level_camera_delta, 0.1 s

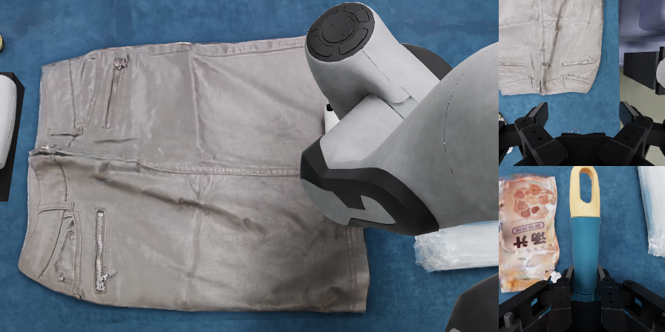R 205 816 322, 37 93 0, 1 -1 -100, 25. L -247 553 172, 1 100 0, -1 0 -100, 85. Camera 869, 0 94 34, 100 0 0

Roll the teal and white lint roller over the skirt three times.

R513505502501498501475
